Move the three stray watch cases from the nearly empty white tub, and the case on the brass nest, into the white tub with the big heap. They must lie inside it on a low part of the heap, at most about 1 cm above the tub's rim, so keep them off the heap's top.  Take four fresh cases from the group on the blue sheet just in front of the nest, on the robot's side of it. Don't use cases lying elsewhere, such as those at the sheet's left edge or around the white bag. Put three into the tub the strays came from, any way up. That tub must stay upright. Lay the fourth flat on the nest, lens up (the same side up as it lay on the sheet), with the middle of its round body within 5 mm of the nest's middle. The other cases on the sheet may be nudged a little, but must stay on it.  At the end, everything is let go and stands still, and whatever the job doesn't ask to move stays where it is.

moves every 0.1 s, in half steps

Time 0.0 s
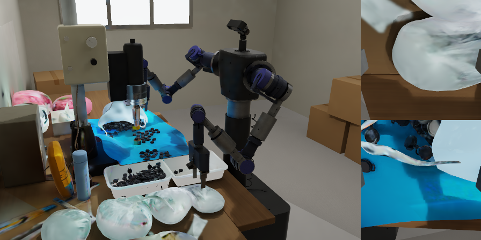C520 R437681797497600497465501594090e475671835 L522696575502600498466502594090e576682590

R500492500500500500460 L500492500500500500460
R499482496498500499460 L503488499501500498460
R499488496498500499463 L503492499500500500464
R499496496500498500481e493494506 L502500501500498500481
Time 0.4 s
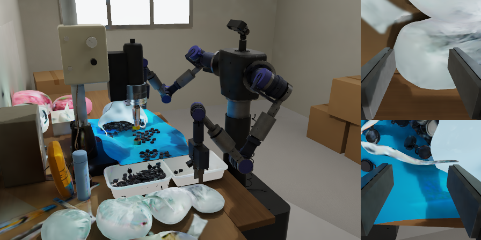C520 R437679797497600498465501594040e474670835 L522694575502600498467502594041e575681589

R499496496500498500493e495496507 L503504499501498498492
R499496496 L503504499
R499498496 L503502499
R499498496
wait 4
Re502500501
R496496494499502504500e497498501
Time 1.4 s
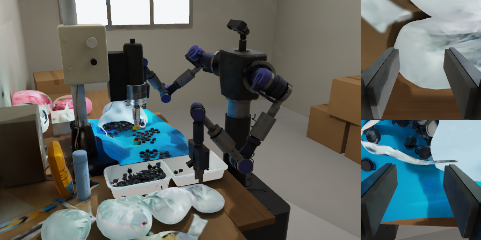C520 R436679797497600498465501593036e474669836 L522694575502600499466502594036e575681589

R492490486498504506500e493494502
R488486481499504508500e487488502
R484482475498506510500e482484504
R483478470496508511500e480482503
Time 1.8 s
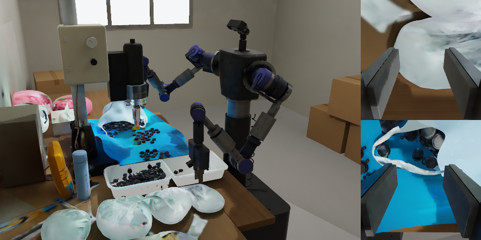C520 R434676793492600496468501595036e471667836 L522694575502600499466502594036e575681589

R483474466495510513500e475478504
R482472462495510515500e473474505
R484472458495510515500e470472506
R487470455493512514500e468468507
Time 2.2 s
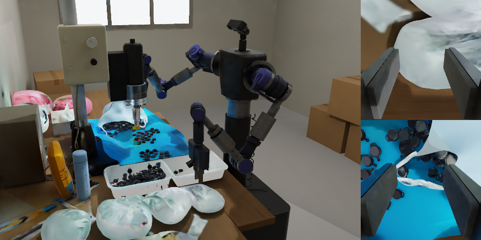C520 R430670783479598493478502597036e465661837 L522694575502600499466502594036e575681589

R491472454491514512500e467466509
R493472455491514512500e467462509
R497474456490514509500e468460512
R502478458489516507500e469460514
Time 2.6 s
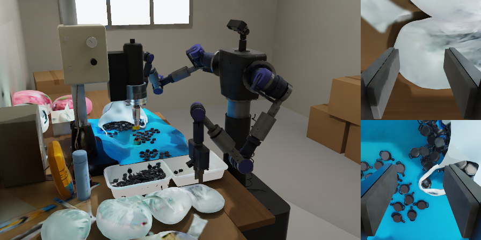C520 R429664773471595489490509599036e458654840 L522694575502600499466502594036e575681589

R508482460489518507500e471458515
R510486466488518504500e472458518
R514492469489518500500e473456520
R516496474490520498500e476456519
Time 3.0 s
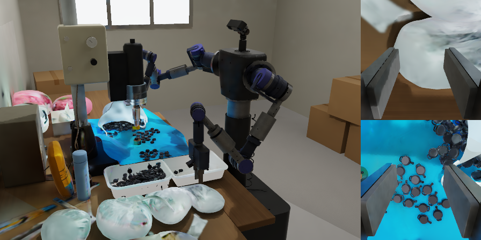C520 R432662766468593485505518598036e453645843 L522694575502600499466502594036e575681589

R520500480489522496500e479458522
R523504485489522494500e483460524
R522508491492522493500e483460524
R523510496491524490500e485460522
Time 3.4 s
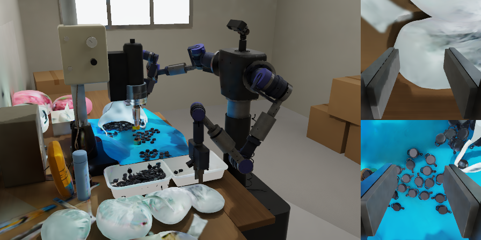C520 R437664762470594483524525594036e449636848 L522694575502600499466502594036e575681589

R524512498491526488500e489464524
R525512503493524489500e490464522
R524512504493524489500e492468523
R523514506496524488500e495470519
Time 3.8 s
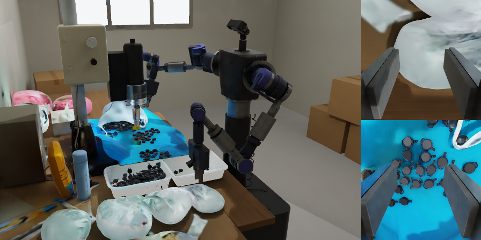C520 R443667763475595483544527586036e447630852 L522694575502600499466502594036e575681589

R523514508496522488500e495472519
R523512508496520488500e496466524
R520510509497520490500e493458525
R516510508499516491500e491454524
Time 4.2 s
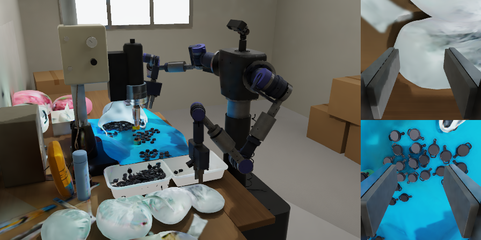C520 R447669765480597484559525577036e447629854 L522694575502600499466502594036e575681589

R512508507498512493500e490450526
R509506505498510495500e489448526
R505504504499506497500e488448521
Re487448517
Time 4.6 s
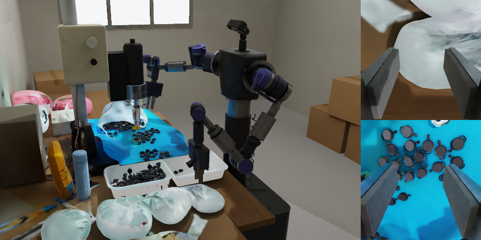C520 R449670766482597484564524573036e448629855 L522694575502600499466502594036e575681589

Re486448516
Re486448516
Re486448516
Re486448516
R500502494e499506491
R502506477497504503500e500520477
R508512456490508505500e506540462
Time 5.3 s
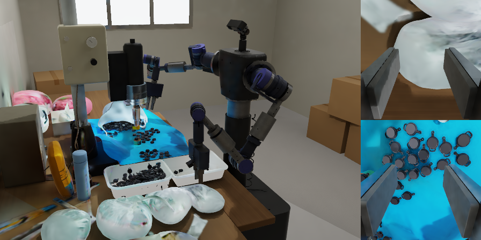C520 R449671762480596482565527571036e448633852 L522694575502600499466502594036e575681589

R513516435486510503500e513560447
R521520420480516501500e523580432
R527522414475524499500e539596429
R532522412472532496500e558608423
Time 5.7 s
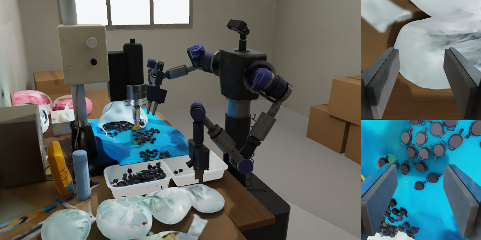C520 R453674745475592470575538554036e455649839 L522694575502600499466502594036e575681589

R537522418470538489500e577614424
R534524429470544483500e596614431
R530528447472550479500e613610437
R526534469475552474500e622598447
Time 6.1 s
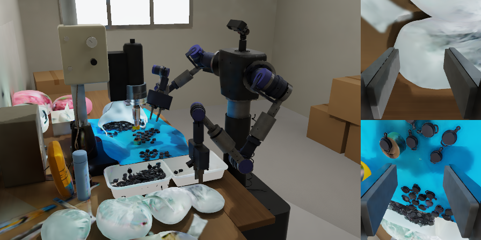C520 R458678733473588460590537521036e472670826 L522694575502600499466502594036e575681589

R519536488480554473500e623582455
R518542504486550474500e615564465
R515542512490542475500e601548475
R512534515494534481500e576532483
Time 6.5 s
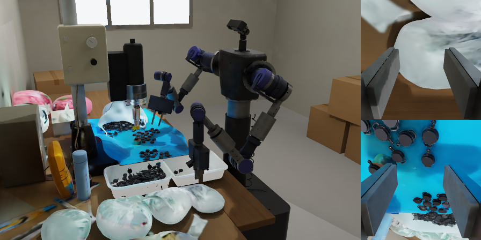C520 R461687733475588460596518480036e496684818 L522694575502600499466502594036e575681589

R509522512498520489500e546518491
R505510504499506496500e518506498
hold
hold
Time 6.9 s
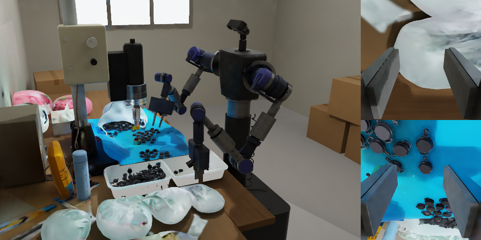C520 R462689734476589460596514474036e501686817 L522694575502600499466502594036e575681589

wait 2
L497502503e500500500
L486504510501498503500e497500503
L470504519502496505500e492498505
L456506528504492506500e485496505
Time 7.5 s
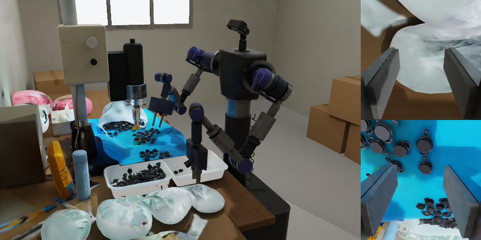C520 R462689734476589460596514474036e501686817 L518695578500600500463500593036e574681590

L443508539506490507500e482494508
L433510548509488510500e479494511
L423510559511484510500e476492513
L414508571514482509500e469490514
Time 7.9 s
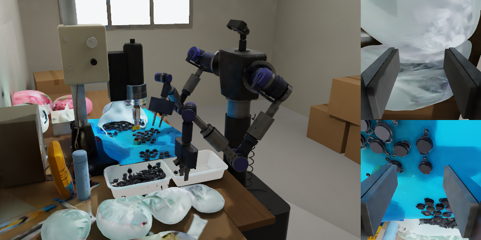C520 R462689734476589460596514474036e501686817 L505697587494600505454492589036e570680592

L410506584516482508500e467488515
L408506594518480509500e466486517
L407504602521476508500e465486519
L410500612524474504500e463484519
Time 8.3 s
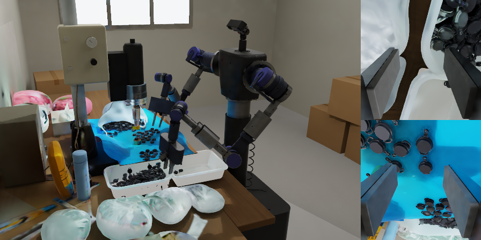C520 R462689734476589460596514474036e501686817 L486699606486597517441478577036e563677595

L411496621526472503500e463482520
L416494625530472500500e465482521
L424492627531470496500e462480522
L427488629530468494500e464478523
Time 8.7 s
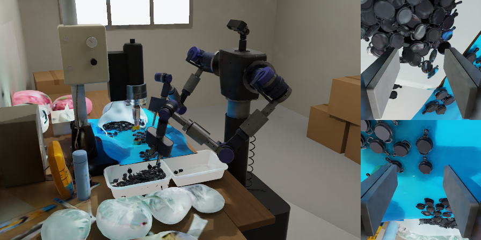C520 R462689734476589460596514474036e501686817 L466697637480591537423462551036e554672600

L434484629531468492500e464478523
L439482627532468488500e464476523
L446480623531468484500e464476523
L450480618531468484500e466476522
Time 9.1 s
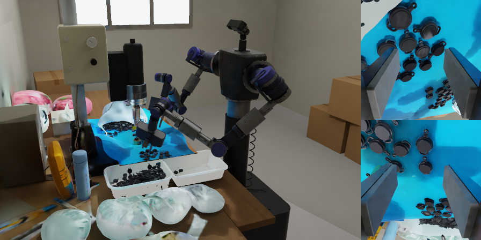C520 R462689734476589460596514474036e501686817 L454694661478583550411462524036e547668605

L454478613530468481500e471476521
L458478602528470481500e471476521
L464478593527472480500e473478520
L467480584525472479500e476478519
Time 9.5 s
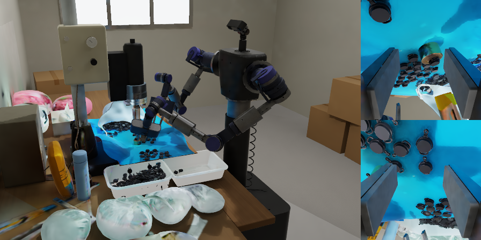C520 R462689734476589460596514474036e501686817 L445690683476574563404474494036e541663609

L471480574522474480500e479480518
L474482565521478482500e481482517
L476482555519480483500e484482515
L480486544514482486500e485486512
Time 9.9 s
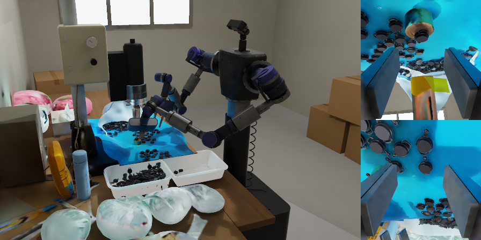C520 R462689734476589460596514474036e501686817 L439686697475567570404491473036e537659613

L485490535510486489500e488488509
L489492524509492493500e493492506
L493494514506496496500e496494505
L498498506e497498501
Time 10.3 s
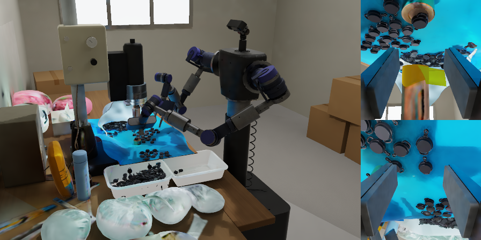C520 R462689734476589460596514474036e501686817 L437684703474564572406499466036e535657614

hold
hold
hold
hold
R496510494502500494471
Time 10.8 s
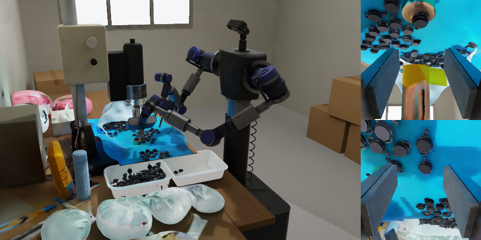C520 R462690734477589461596514474028e501686816 L437684703474564572406499466036e535657614

R493520489504500489471
R491522488505500487489e522502453
R494512493503500492500e536506449
R497514490502502490500
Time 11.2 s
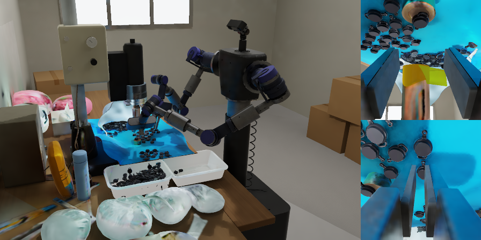C520 R460693732482591463596508474007e504687809 L437684703474564572406499466036e535657614

R494520487505500487500
R490522486505500485500e511494453
R495512492503500492500e524498458
R500514494
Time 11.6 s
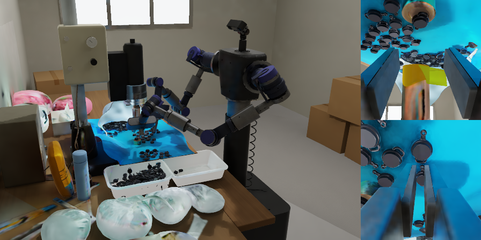C520 R459697730490594466597501474006e507686802 L437684703474564572406499466036e535657614

R499522491
R497526490
R497526490e530504488
R499526491e533504485
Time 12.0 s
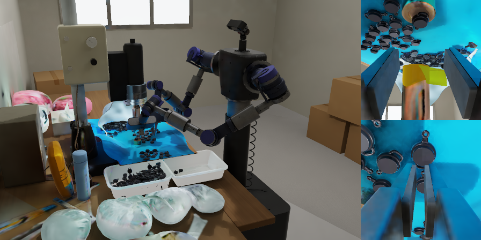C520 R458702729490594466597501474006e510687802 L437684703474564572406499466036e535657614

R502524490
R499520491
R498514493
R499512496
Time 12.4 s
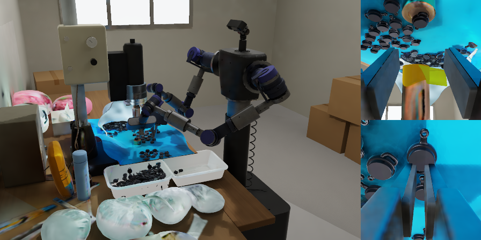C520 R458706727490593466597501474006e514687801 L437684703474564572406499466036e535657614

R501510498e514500492
R509504503e520502492
R517502506
R521504508
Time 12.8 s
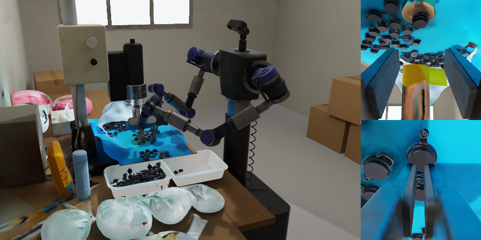C520 R459706727489593465596502474006e517688800 L437684703474564572406499466036e535657614

R518504509
R512502507
R508494503
R503488503
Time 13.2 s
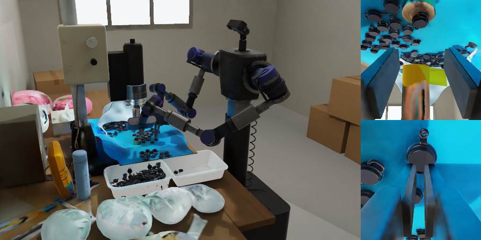C520 R462706728490593466597501474006e518688801 L437684703474564572406499466036e535657614

R503482510501500498530
R505480517500500500530e503498492
R506480519500500500512e506500496
R505484517
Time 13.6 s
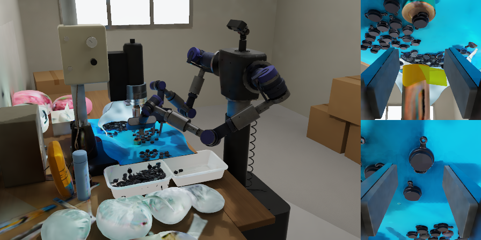C520 R463703731491594466597500474036e518688800 L437684703474564572406499466036e535657614

R501492509
hold
hold
hold
R499506496 L500504506
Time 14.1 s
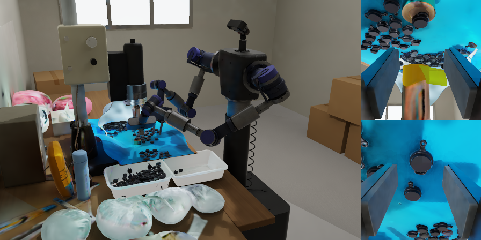C520 R463702732491594466597500474035e518688800 L437684704473564572406499466036e535657615

R499514491 L499508515
R498512493 L496516518
R499508497 L494520517
R501506498 L494520517
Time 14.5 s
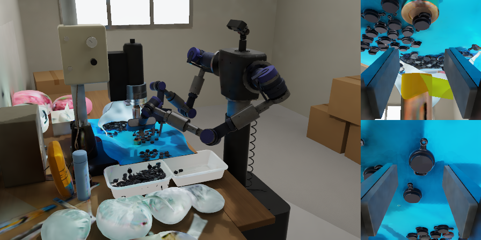C520 R463704731491594466597500474035e518688800 L436688707474564572406500466036e535657617

R501506498 L494520517e493492502
R499506497 L494520517e492490499
R499506497 L496522518
R501504498 L496516511
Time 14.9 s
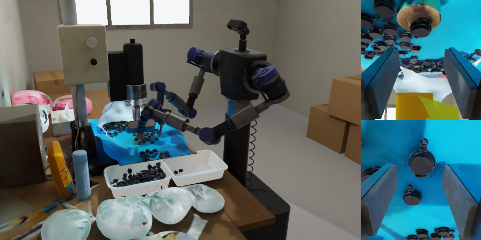C520 R463705730491594466597500474035e519688801 L434692710473564572406500466036e534656618

R501504498 L495514513
R499506496 L494518517
R499506496 L496520518
R499506497 L496520518e492488504
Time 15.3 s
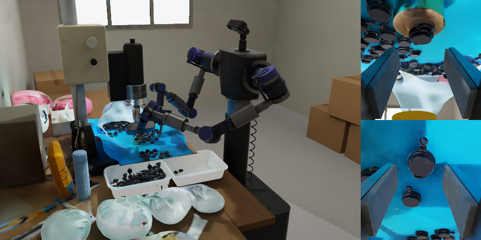C520 R462706730491594466597500474035e519688801 L433696713473564572406500466036e534655621

R499506497 L493520519e490486503
R499506497 L493520519
R501504498 L496514511
R501508498 L499510508
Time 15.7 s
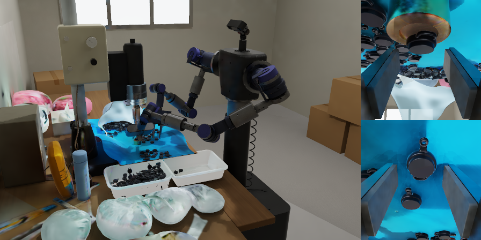C520 R462707729491594466597500474035e519689801 L432700716474564572406500466036e532653622

R499512497 L499512504
R501512498 L499510504
R501508498 L499508504e495492492
R500504500500500500479 L499504502500500500478e493492489
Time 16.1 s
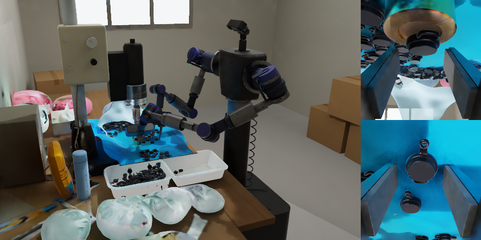C520 R462709729491594466597500474030e520689801 L432701718474563573406500466030e531652623

R500504500500500500479 L501502498500500500478
R503502499500500500490 L501500498500500500491
R502496501500500500490 L500502500500500500491
R500500500500500500490 L500500500500500500491
R499488502 L501488496
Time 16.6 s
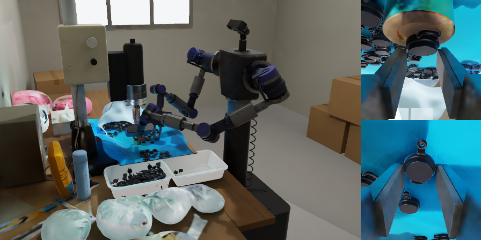C520 R463708729491594466597500474025e520689801 L432700718473563573406500466024e531652622

R501478504 L503478492
R501484503 L503476486
R500494500 L504478482
L506480483
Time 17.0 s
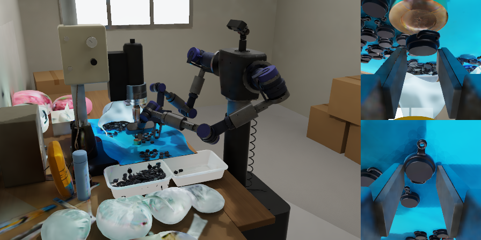C520 R463706729491594466597500475025e519688801 L433696716473564572406499466024e531652619

L506482483
L505480481e496494469
R499500502 L507480481e496492469
R500500500 L504480484
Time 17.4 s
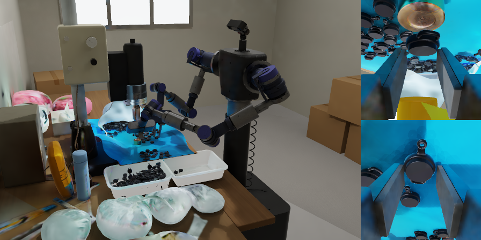C520 R463706730491594466597500474025e519688801 L434692711474564572406500466024e532652613

R501492503 L504482484
R502486507 L506478483
R502484507 L507478481
R502484507 L507480481
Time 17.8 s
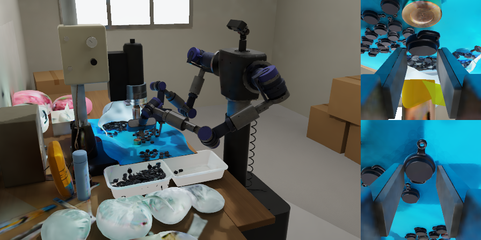C520 R463703731491594466597500474025e518688800 L436688708474564572406500466024e532652609

R502484507 L504478482
R502484507 L504480482
R501484509 L507480481
R501482509 L507478481
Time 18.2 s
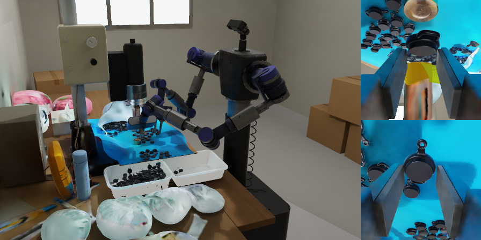C520 R464700732491594466597500474025e517688799 L437684704474564572406500466024e532652605

R501490504 L502488490
hold
hold
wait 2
L483520453492496497490e499496491
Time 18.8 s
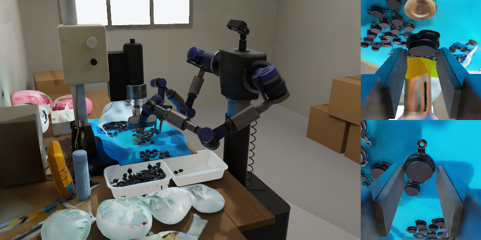C520 R464699733491594466597500474025e516688799 L437683702474565572406500466024e532651603

L450566339477488492490e499488468
L439606218464482482490e500480442
L472616168463482472500e501476432
L513596202473484469500e504476437
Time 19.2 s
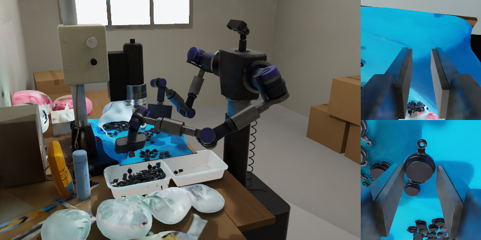C520 R464699733491594466597500474025e516688799 L429705644478583551411505455015e532647594

L528556312487490478500e505486457
L500500500500500500500
L500500500500500500500
L510512467
